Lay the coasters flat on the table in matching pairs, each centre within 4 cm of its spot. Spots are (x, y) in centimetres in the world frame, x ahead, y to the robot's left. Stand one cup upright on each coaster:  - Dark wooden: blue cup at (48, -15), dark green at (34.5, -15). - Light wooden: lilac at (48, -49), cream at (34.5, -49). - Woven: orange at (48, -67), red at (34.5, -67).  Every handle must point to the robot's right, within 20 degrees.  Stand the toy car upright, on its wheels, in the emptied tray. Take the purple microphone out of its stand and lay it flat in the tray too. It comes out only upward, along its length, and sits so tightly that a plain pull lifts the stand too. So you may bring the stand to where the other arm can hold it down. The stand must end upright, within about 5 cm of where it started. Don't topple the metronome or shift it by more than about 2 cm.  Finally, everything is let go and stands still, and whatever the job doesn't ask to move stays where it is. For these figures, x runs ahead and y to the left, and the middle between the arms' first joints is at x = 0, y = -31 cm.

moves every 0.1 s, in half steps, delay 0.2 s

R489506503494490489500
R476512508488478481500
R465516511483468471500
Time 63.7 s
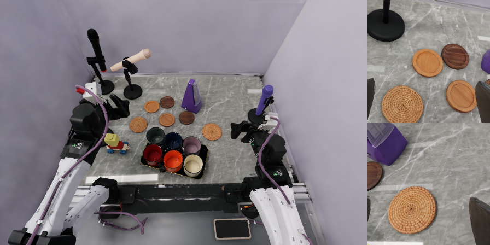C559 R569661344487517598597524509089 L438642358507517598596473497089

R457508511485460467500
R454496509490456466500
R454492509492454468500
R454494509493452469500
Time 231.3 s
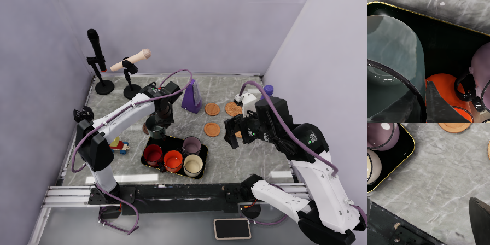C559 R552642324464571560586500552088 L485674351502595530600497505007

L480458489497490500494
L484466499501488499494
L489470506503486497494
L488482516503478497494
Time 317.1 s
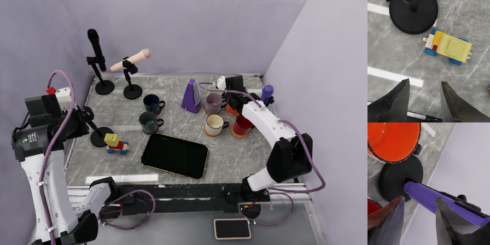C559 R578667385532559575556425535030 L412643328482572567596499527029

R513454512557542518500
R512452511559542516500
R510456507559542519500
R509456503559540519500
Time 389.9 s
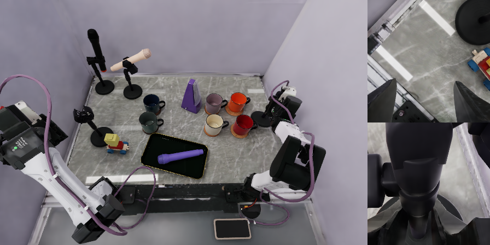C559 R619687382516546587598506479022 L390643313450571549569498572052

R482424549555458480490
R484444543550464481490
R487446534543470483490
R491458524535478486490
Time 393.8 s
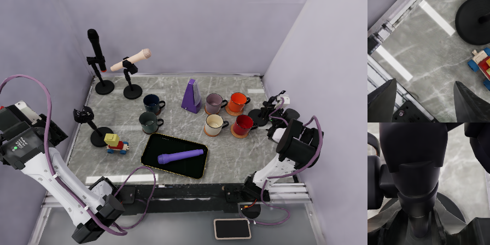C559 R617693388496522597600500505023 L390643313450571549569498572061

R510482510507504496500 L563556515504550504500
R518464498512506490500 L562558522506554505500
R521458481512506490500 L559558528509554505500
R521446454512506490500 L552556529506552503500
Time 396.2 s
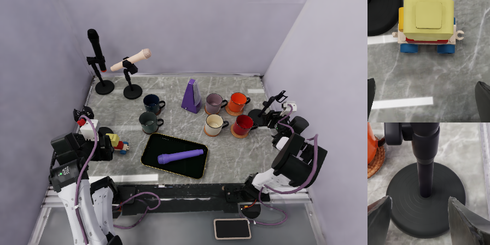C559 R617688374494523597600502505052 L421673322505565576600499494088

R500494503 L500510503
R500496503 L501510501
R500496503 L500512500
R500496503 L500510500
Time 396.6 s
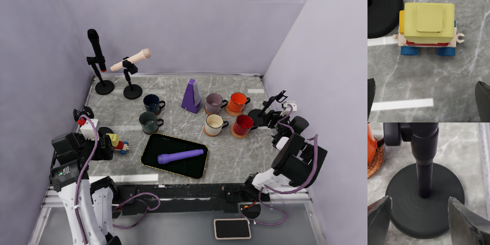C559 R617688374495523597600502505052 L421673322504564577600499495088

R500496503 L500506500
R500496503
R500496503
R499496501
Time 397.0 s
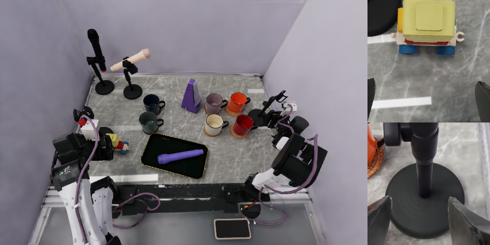C559 R617687374495523597600501505052 L421674322505565576600499495088

hold
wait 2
L504518523500504500500
L506536544
L505546556499506501500
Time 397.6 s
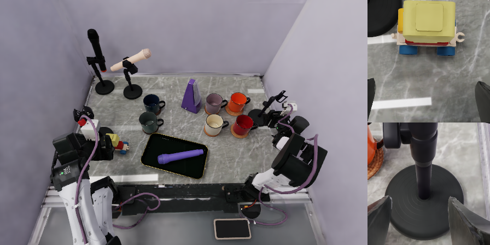C559 R618687375495523597600501505052 L421675323505564576600499495088

L497536552
L488522551503496503500
L487514546506494503500
L490514540506494503500
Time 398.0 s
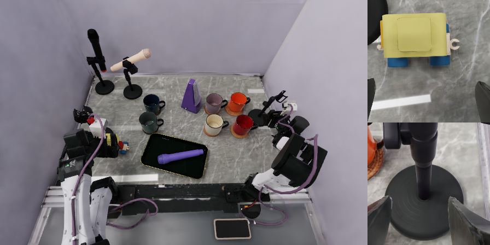C559 R618687375495522597600501505052 L423683329509567574599497490088

L494514533
L494512527
L494506521
L495506520
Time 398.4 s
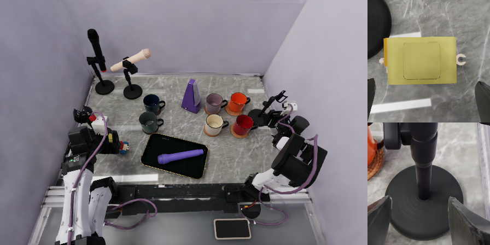C559 R618687375495522597600501505052 L423685334508565575600498491088

L496508519
L496512519
L495512517
L495508514
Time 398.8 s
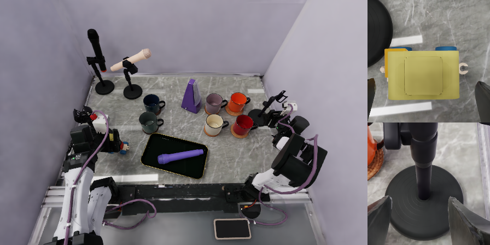C559 R618687375495522597600501505052 L423686336508565576600498491088

L496502510
L497500506
L497500503
L496502502
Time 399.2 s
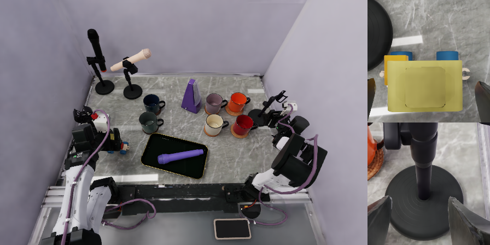C559 R618687375495522597600501505052 L423687337508565576600498492088

L496502502
L496502502
hold
L499502501499500501460
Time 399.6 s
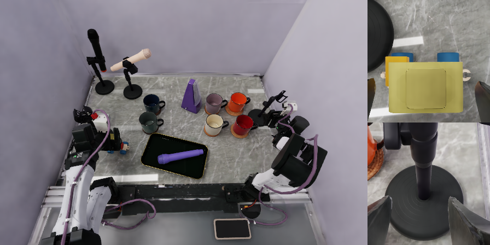C559 R618687375495522597600501505052 L422687338507565576600499492088

L500500500499500501460
L500500500500502500460
L500500500500502500486
L500500500500502500486
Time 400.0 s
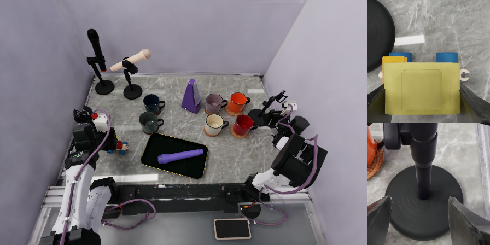C559 R618687375495522597600501505052 L422688338506565576600499493052

L503500500500502500486
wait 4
L501488499
L501476499
L503426500509502503490
L503378500516502504490
L503370503519502504490
L506394500514502502490
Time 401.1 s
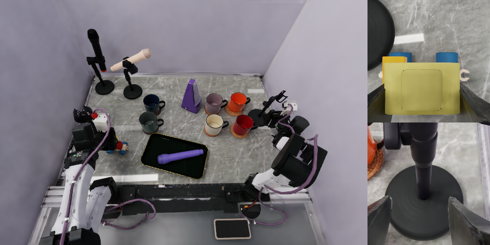C559 R618687375495522597600501505052 L422682338506564576600499493052

L515442492
L521466489496504499490
L529472492
L531472496496500499490
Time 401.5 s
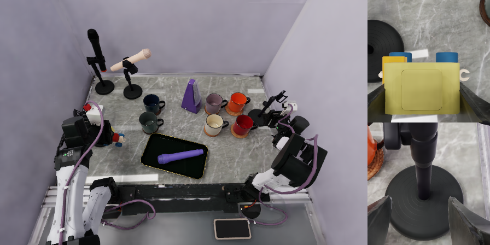C559 R618687375495522597600501505052 L424670338508559580599501489052

L551478495499502499490
L565482495499500499490
L566486496499498499490
L566484499499494499490
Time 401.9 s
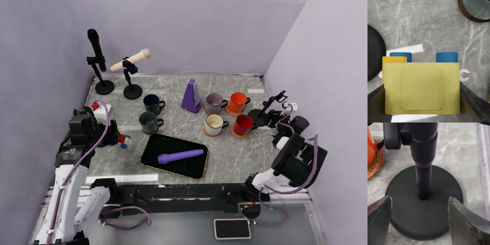C559 R618687375495522597600501505052 L433670338515562577598501481052

L561482505499488499490
L557476509501486499490
L563464515504486496490
L562456522507484496490
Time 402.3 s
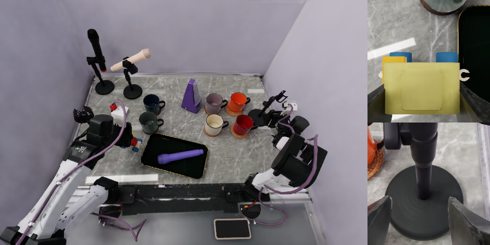C559 R618687375495522597600501505052 L448672336521567572596500472052

L560450526507484496490
L567452527510486495490
L570454527510486495490
L567458527510486495490
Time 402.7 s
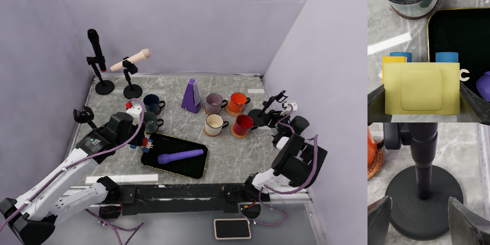C559 R618687375495522597600501505052 L460671337521570569596500471052

L572462529512488493490
L573470530514488491490
L560474526515488492490
L548480525515488492490
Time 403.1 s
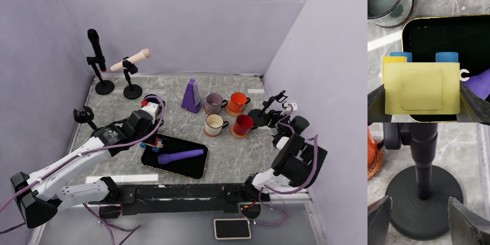C559 R618687375495522597600501505052 L472672339521571567595502469052

L536482526515486490490
L525488526515486490490
L519500523514488491490
L509514520512488493490
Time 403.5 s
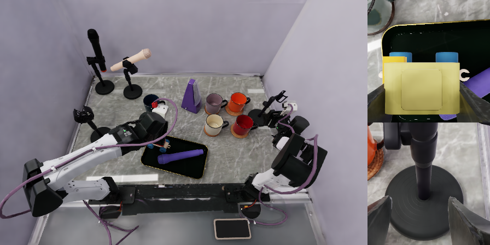C559 R618687375495522597600501505052 L480675339521571568595501469052

L500528514511490497490
L496532513510490498490
L498524514511490497490
L499512516511490494490
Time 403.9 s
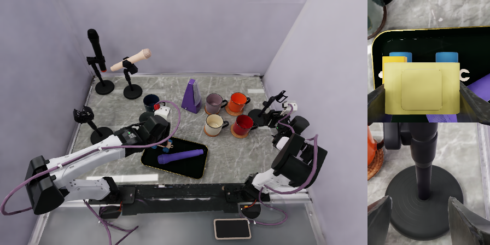C559 R618687375495522597600501505052 L481681340521570568595501470052

L499506516511490494490
L500502514510492495490
L498504514508492497490
L498502514508492497490
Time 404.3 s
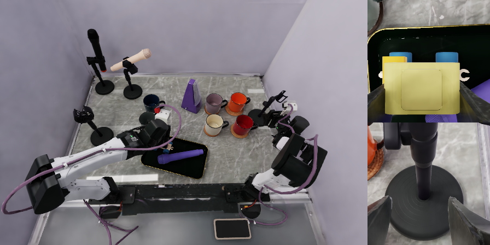C559 R618687375495522597600501505052 L481684340522569569596500470052

L496504513507492498490
L495506511507492498490
L496500510507492498490
L496498510507492498490
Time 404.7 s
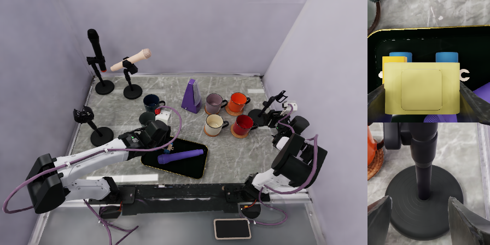C559 R618687375495522597600501505052 L481686340522569569596500470052

L493500507506492500490
L492500509506492500490
L490500507506492500490
L490500507504492501490
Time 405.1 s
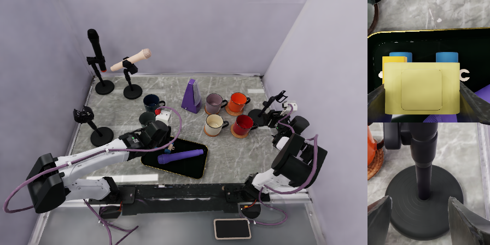C559 R618687375495522597600501505052 L482687341523567570596499471052

L489500506504492501490
L490500505503492503490
L490500505504492501490
L490500505503492503490
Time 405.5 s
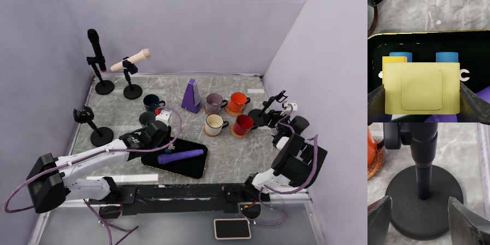C559 R618687375495522597600501505052 L482687341523567571596499471052

L492500503503494503490
L493500502
L496500499
L497498500
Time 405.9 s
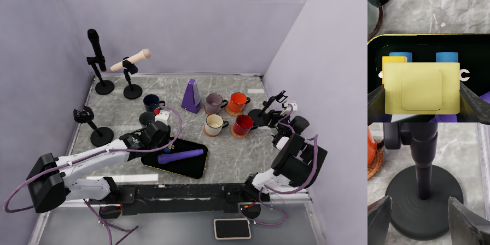C559 R618687375495522597600501505052 L481687342520566572597499474052

hold
hold
L499500499500500500537
L499500499500500500537
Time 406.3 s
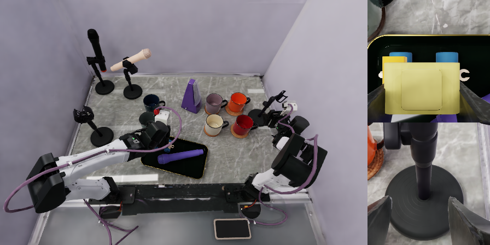C559 R618687375495522597600501505052 L481687342519566573597500474052

L499500499500500500532
hold
hold
hold
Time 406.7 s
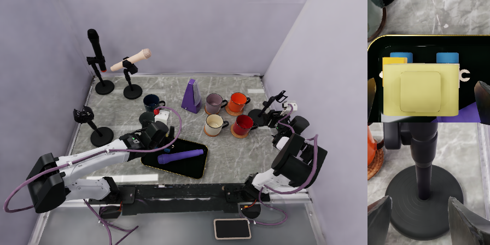C559 R618687375495522597600501505052 L481687342519566573597500475088

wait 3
L498490487
L495478476
L489458454
L481442438
L483416454
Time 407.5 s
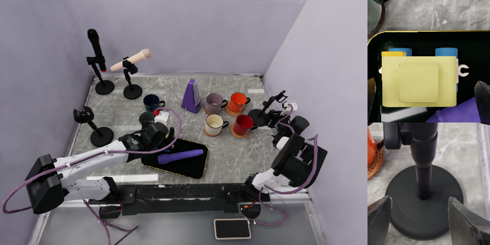C559 R618687375495522597600501505052 L480685339520566573596500473088

L488392478
L492414500500494500500
L492452503499494504500
L489492498496496507500
